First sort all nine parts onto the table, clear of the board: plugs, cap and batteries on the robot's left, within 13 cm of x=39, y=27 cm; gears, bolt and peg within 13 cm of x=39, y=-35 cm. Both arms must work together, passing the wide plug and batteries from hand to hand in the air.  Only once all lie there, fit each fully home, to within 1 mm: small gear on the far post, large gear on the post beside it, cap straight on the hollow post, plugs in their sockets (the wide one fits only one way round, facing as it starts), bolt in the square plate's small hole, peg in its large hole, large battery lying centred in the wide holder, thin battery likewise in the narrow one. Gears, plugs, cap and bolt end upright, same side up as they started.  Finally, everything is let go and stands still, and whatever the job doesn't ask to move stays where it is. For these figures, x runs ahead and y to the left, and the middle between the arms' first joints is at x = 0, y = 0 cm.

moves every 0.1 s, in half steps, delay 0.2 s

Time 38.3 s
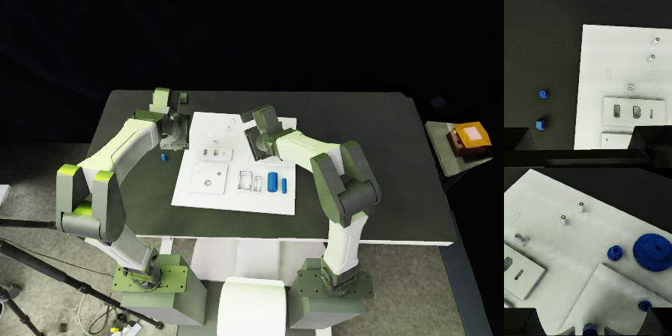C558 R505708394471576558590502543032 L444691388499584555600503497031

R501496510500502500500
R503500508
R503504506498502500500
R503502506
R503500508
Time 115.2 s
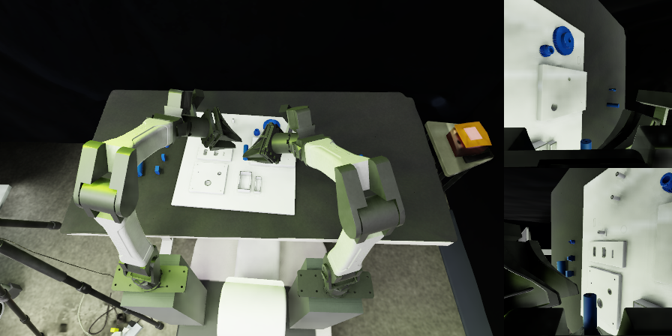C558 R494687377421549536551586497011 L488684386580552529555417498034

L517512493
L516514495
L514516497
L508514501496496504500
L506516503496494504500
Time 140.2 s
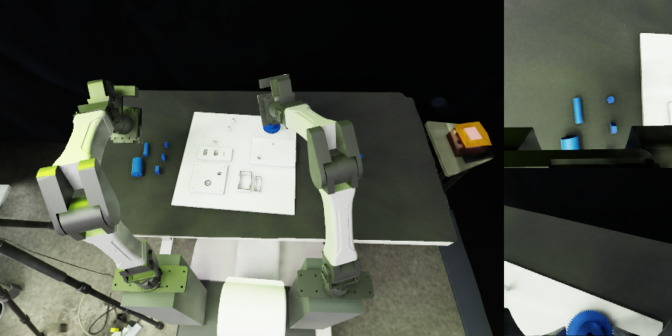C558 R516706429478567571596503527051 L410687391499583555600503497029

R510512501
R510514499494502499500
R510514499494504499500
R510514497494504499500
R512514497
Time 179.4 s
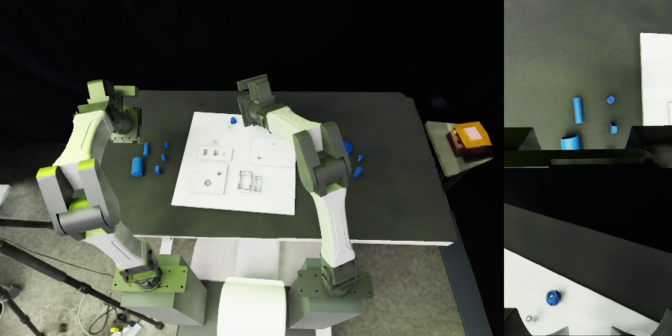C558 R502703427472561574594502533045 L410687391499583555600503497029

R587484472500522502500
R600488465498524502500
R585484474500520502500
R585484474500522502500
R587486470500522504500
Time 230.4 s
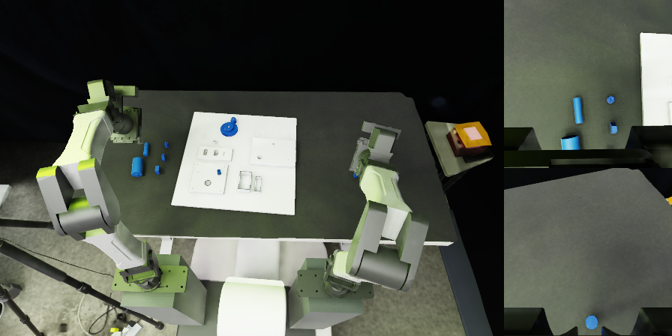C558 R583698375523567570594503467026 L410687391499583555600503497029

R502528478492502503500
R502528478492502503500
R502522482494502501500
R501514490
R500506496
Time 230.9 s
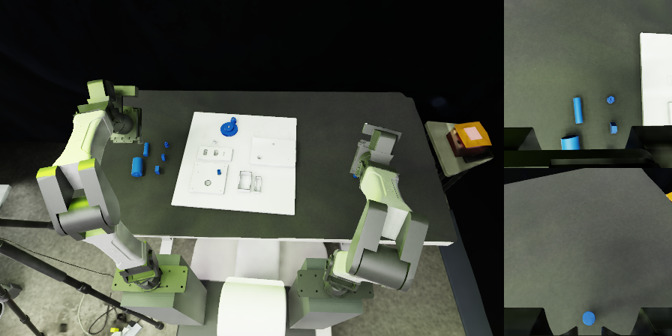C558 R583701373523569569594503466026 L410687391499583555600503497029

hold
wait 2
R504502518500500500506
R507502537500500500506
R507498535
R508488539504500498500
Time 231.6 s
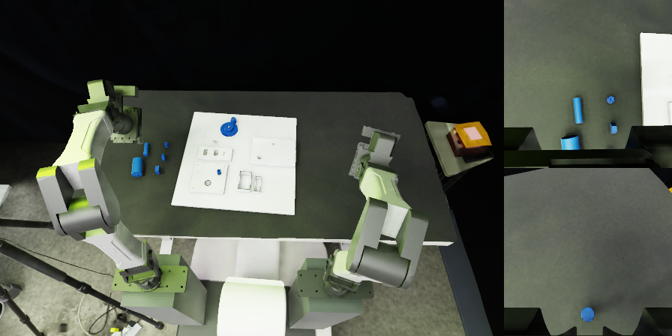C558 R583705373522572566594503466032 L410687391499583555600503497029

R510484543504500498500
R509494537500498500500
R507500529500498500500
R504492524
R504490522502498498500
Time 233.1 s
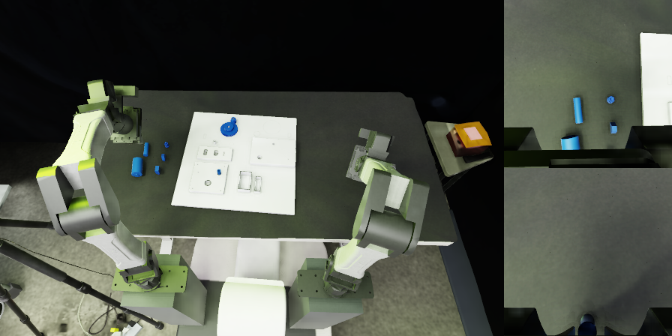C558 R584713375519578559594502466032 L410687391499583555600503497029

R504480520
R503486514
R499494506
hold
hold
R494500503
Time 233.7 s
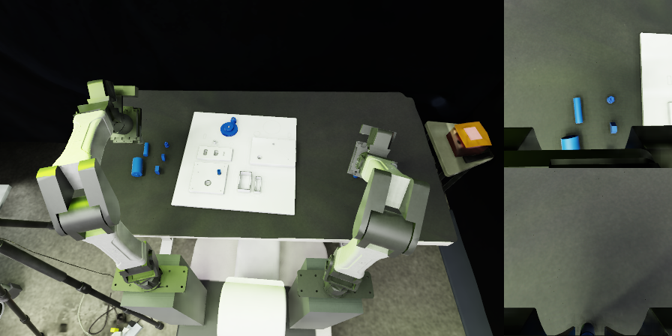C558 R585711377520577561594502466032 L410687391499583555600503497029

R492500503
R494500503500500500469
R496500502500500500469
R496500502500500500484
R496500502500500500488
R496500502500500500488
R496500502500500500488
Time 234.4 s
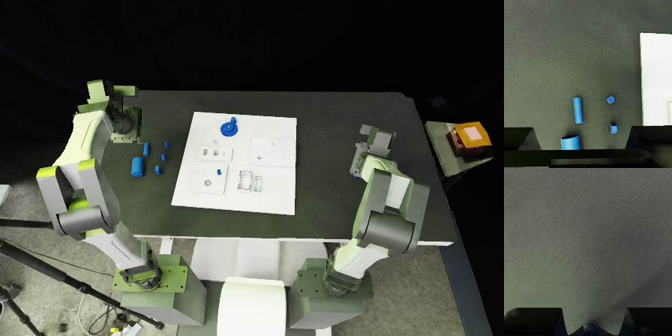C558 R585711377520577561594502466013 L410687391499583555600503497029

R500474498500498500490
R504448496500496500490
R476420498500484498490
R445396503506472497490
R423412507511466495490
R413442506510468497490
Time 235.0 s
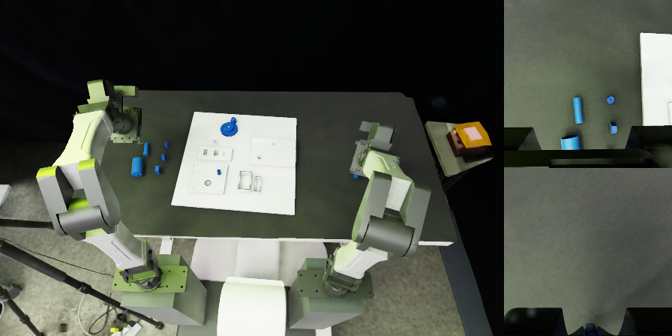C558 R581704376516580558596502471013 L410687391499583555600503497029

R412474494502472498490
R441488489498482498490
R443490487500484498490
R437490486500484498490
R421492483500480498490
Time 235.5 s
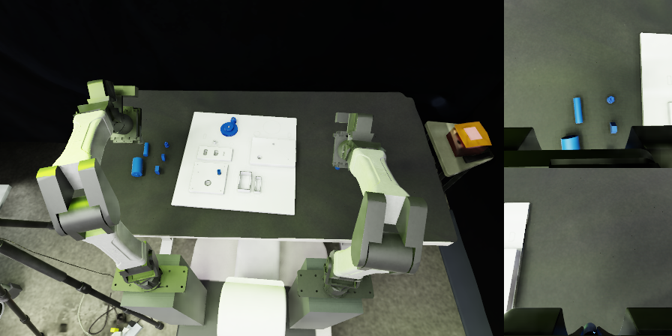C558 R564697378504578562600502490013 L410687391499583555600503497029

R446496481500488498490
R450498479498490498490
R444500477496488498490
R426502477496484498490
R449498481498490498490
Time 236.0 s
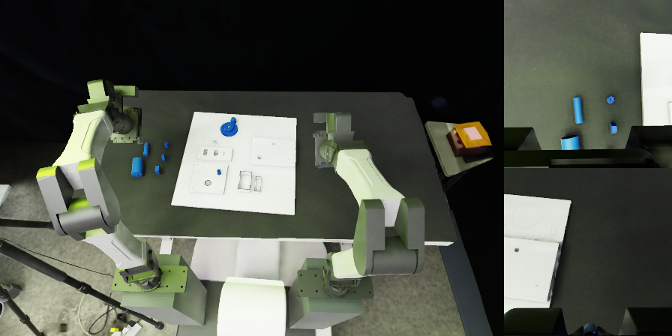C558 R549696377495578562600503506013 L410687391499583555600503497029

R451498484500490498490
R447498487500488496490
R429498485498484498490
R451498491498490498490
R452498494498490498490
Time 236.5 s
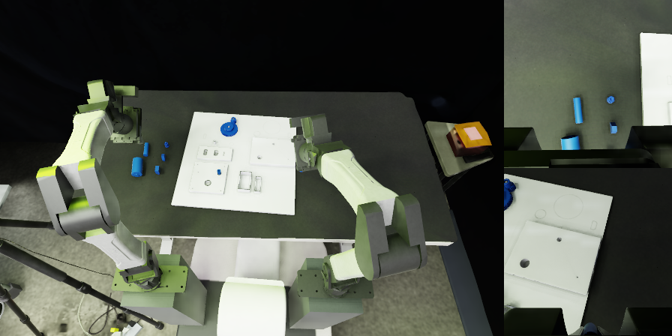C558 R533696375486578560598502520013 L410687391499583555600503497029

R444500493498488496490
R426500491496484496490
R448500493496490498490
R452500496498490498490
R444500495498488496490
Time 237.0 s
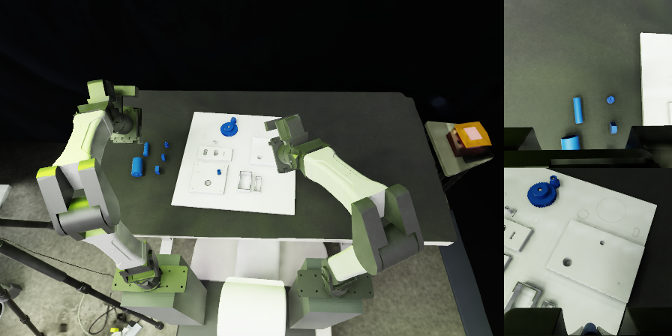C558 R518696374478579557595503532013 L410687391499583555600503497029

R426502491498484496490
R451502491498490496490
R452502494498490496490
R446500497498488496490
R426500493498482496490
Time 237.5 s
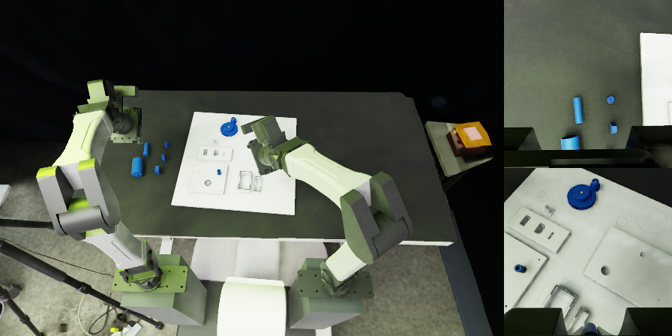C558 R505696373472579554591502542013 L410687391499583555600503497029

R450502493496488498490
R450504493496488498490
R444504493496486498490
R423502489496480498490
R447502489496484498490
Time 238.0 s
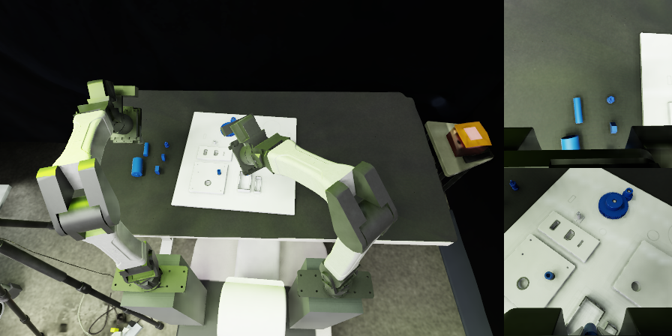C558 R491696372467580550585502553013 L410687391499583555600503497029

R447502491498484498490
R440504493496482496490
R421506489496476496490
R445506489496482496490
R453514490498482498490
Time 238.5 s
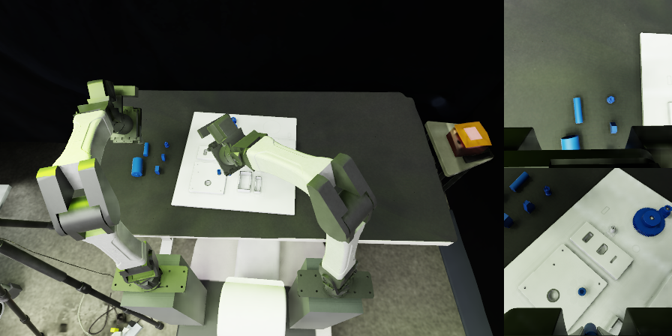C558 R476696371462581545578502562013 L410687391499583555600503497029

R458518494498482498490
R454522494498480496490
R457520492498482498490
R470522493498484498490
R482522496498486498490
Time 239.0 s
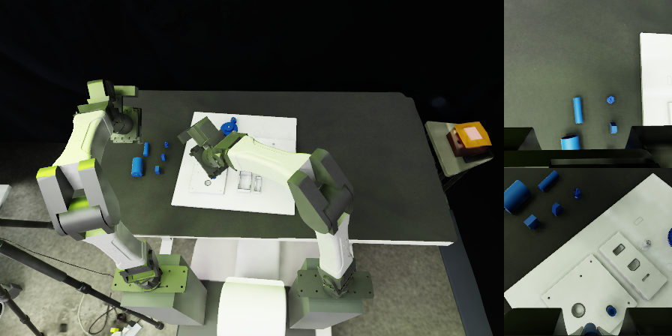C558 R466699370458582540572502569013 L410687391499583555600503497029

R488524501500488498490
R490522499500488498490
R492520497500490498490
R494520495500490498490
R496522496498492498490
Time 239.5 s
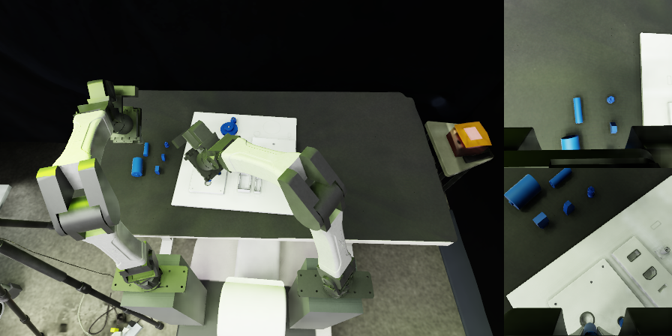C558 R463702370456582538568503573013 L410687391499583555600503497029

R501528494498494498490
R503526494498494496490
R507524491496494496490
R511526489497494494490
R511524489497496494490
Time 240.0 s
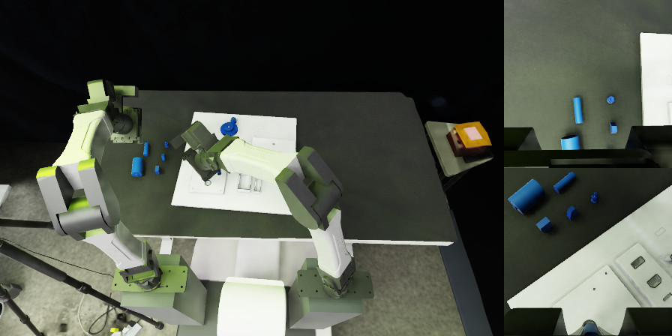C558 R461702371454580539567503574013 L410687391499583555600503497029

R511524489497496494490
R511524489497496494490
R511524489497496494490
R509520491496496496490
R505510494
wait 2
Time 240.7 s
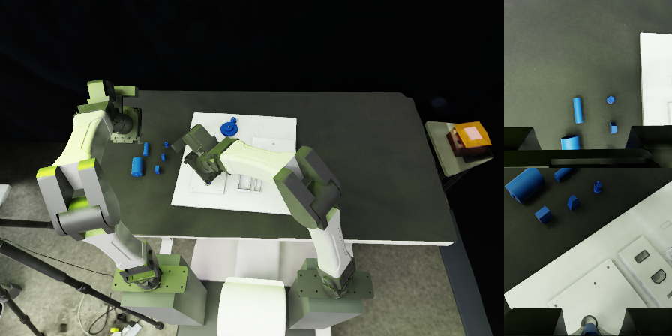C558 R462706369456582536566502575013 L410687391499583555600503497029

hold
R498502502
R498504504
R498506502
R500508502
R500508500498500498490
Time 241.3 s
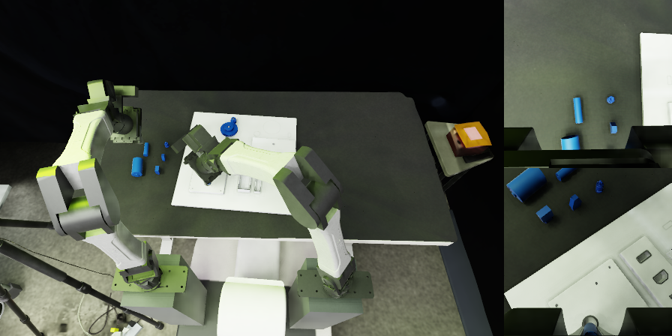C558 R462706370455582536565502576013 L410687391499583555600503497029

R502510500
R502510500
R502506500
R502506500
R502508500498500498490
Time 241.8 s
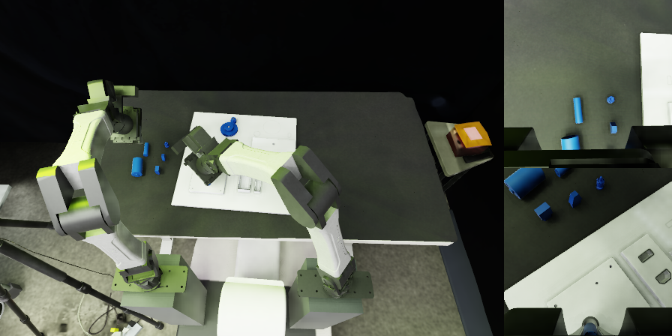C558 R462707369456582535565502576013 L410687391499583555600503497029

R500508502
R500506502
R498506504
R498506504
R495506506
R495506508
R493508507
R495508506
R495506506
R495508506
R495506506
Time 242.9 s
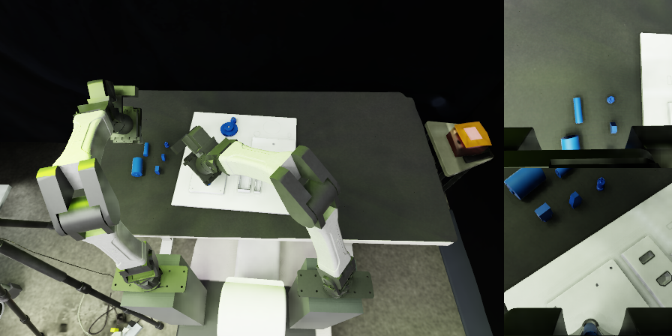C558 R462707370456582535565502576013 L410687391499583555600503497029

hold
R498492502
R498492502
R498492502
R498494502
R498492502
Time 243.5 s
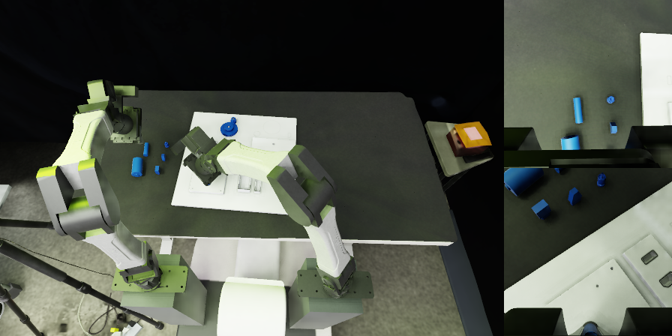C558 R461709370457583535565502576013 L410687391499583555600503497029

R498494502
R498494504
R498494502
R498494502
R498494502
R498494502
R498494502
R498494502
R498494502
R498494502
R498494502
R498494502
R498494502
R498494502
R498496502
R498496502
R498496502
R498496502
R500498500504500504490
R502502498505500507490
R507504495507500509490
R509504495509500509490
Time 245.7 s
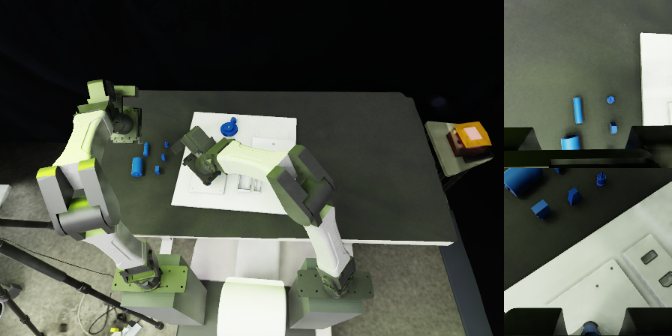C558 R461709370457583535565502576012 L410687391499583555600503497029

R509504493507500509490
R509504493507500509490
R509504493507500509490
R509504493509500509490
R509504493505500507490
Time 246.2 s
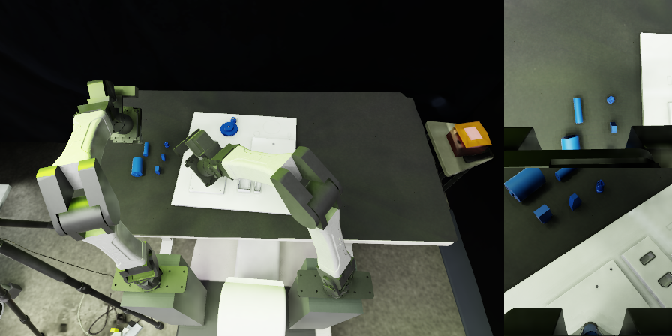C558 R462709370452578539565502576012 L410687391499583555600503497029

R507504493
R507504495
R507504495
R507502495
R507502495
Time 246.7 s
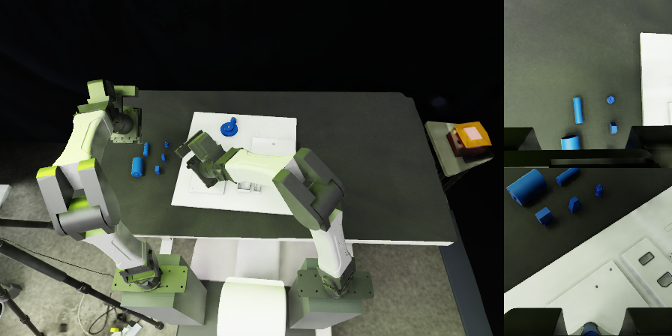C558 R462709370450576541565502576012 L410687391499583555600503497029

R507502495
R507502495
R507504495
R507502495
R507502495
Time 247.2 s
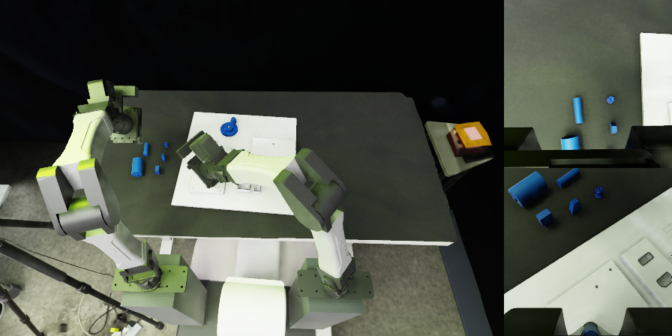C558 R462709370449575542565503576012 L410687391499583555600503497029

R504502496
R504504496
R504504496
R504504496
R504504496
R504504496
R504504496
R502502498
R502502498500498498517
R502502498500498498517
R502502498500498498516
R498498504
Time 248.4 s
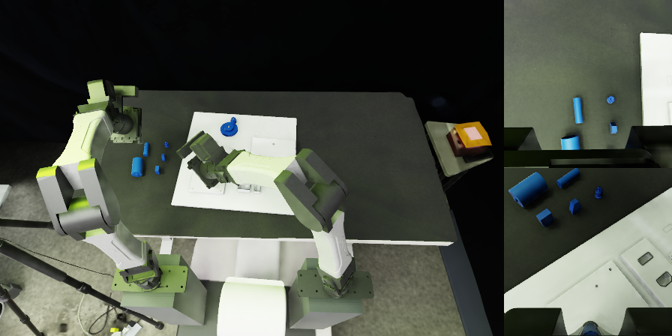C558 R463710369449576541565503576031 L410687391499583555600503497029

R495496506
R495496506
R495496506
R495496506
R497476514505502507500 L515516511
R498456522511506513500 L530534523504498500500
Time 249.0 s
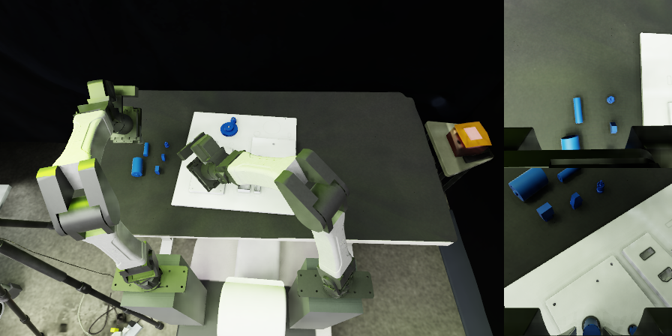C558 R463710369449576540565503576029 L410687391499583555600503497029

R498444522513506515500 L541556530
R501444512511504515500 L552582523496494498500
R505460507507504511500 L543586518494492497500
R510468503507504509500 L539586516494490497500
R510468503507504509500 L536584519496488498500
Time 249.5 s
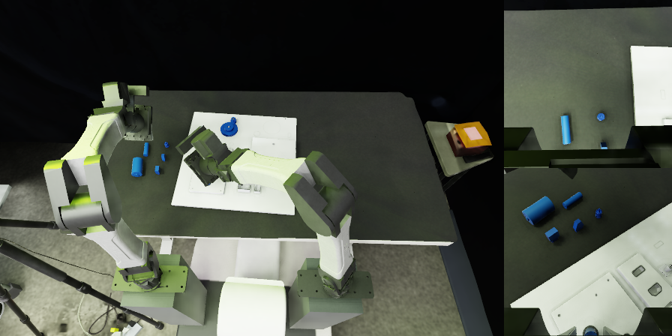C558 R461700371443568546564502577029 L418694399500579562600503496029

R510472503505504507500 L529570513494490497500
R526462504502512504500 L519566508492490499500
R544456504496520502500 L509562511494492499500
R570460502492526499500 L503548506496494500500
R584466508494532499500 L503540492492496501500
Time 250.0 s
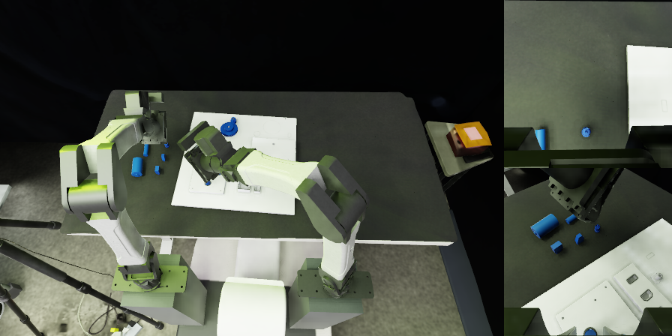C558 R463693369441565548565503576029 L423703405498577563600502500029

R592476508494534499500 L503528488492496501500
R598494505492536497500 L503524492494496501500
R600502503490536497500 L503524492494498499500
R600504501490536497500 L501524492494498499500
R572506505492528497500 L501520492
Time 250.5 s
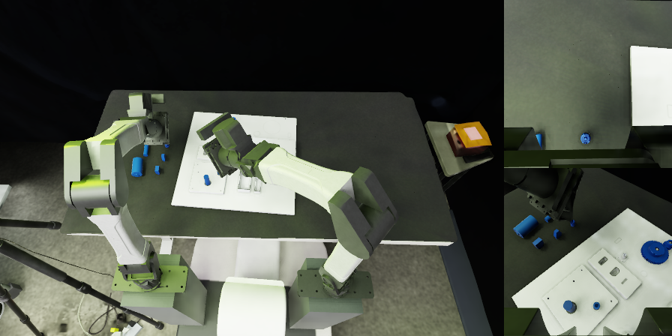C558 R479685369450567555577505564029 L423706405498578562600502501029

R570504502492526497500 L501514494
R578506499492528497500 L502506498
R597506499490532497500
R572504503494526497500
R570504502494526497500
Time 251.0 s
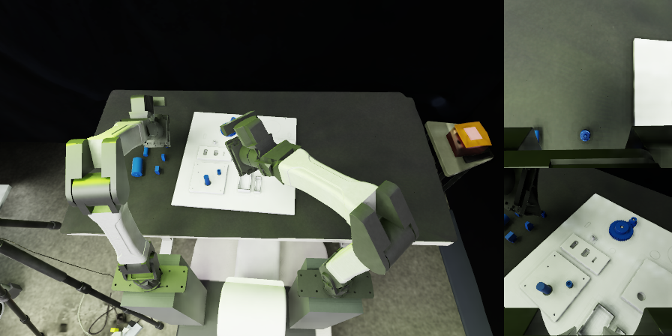C558 R495684369459570559585506552029 L423708404497579561600502502029

R579508497490528497500
R597508495488532497500
R570506500492526497500
R568504498494524497500
R577508495490526497500
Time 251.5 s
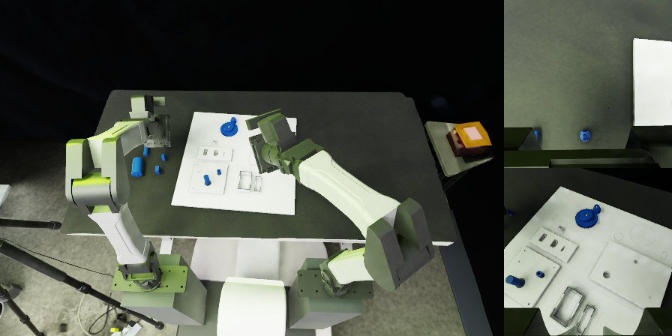C558 R510682369469571563592507538029 L424708404497579561600502502029

R595506493490530497500
R567506496492522499500
R563506494492522499500
R573510493490522497500
R589506492490526497500
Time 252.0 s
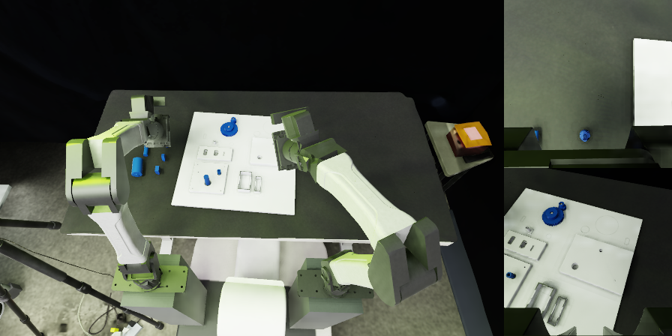C558 R523680368479574564597506525029 L424708404497579561600502502029

R565506494492520499500
R561506493490518499500
R569506492490518499500
R585500494490522497500
R558494497496514498500
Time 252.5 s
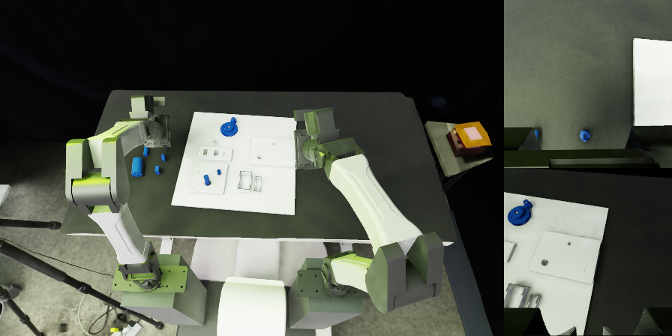C558 R539681367491577563600506508029 L424708404497579561600502502029

R556490499496514500500
R566486500496516500500
R582482501496522500500
R558480507500514498500
R549482509498512500500
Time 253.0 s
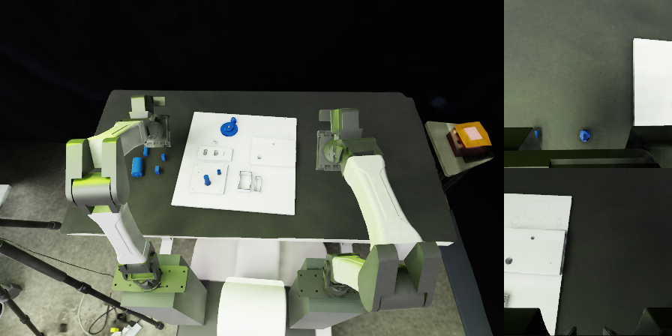C558 R554681365501580559600504493029 L424708404497579561600502502029

R546486506496510500500
R550488507496512500500
R541494508496510500500
R533498507496508500500
R528498507496506500500
